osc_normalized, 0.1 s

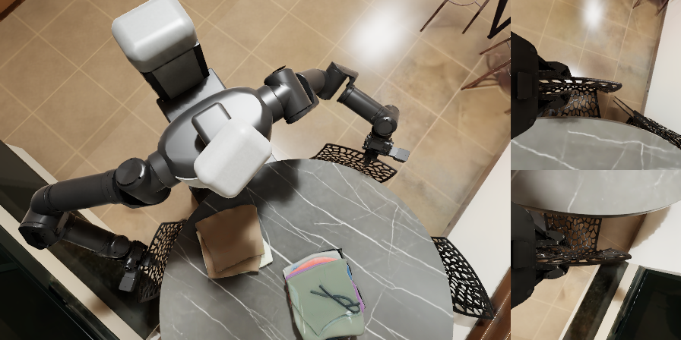R 151 -544 -56, 21 -22 -95, -69 -72 1, 26. L 301 571 -23, 20 16 -97, 53 -85 -3, 26. Camera 240 -35 1203, -15 10 -98, 55 84 0

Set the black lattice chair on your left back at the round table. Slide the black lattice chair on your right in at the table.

[-0.005, -0.012, 0.008, -0.004, 0.001, -0.005, -0.01, -0.015, 0.010, 0.005, 0.006, 0.002, -0.001, 0.00]
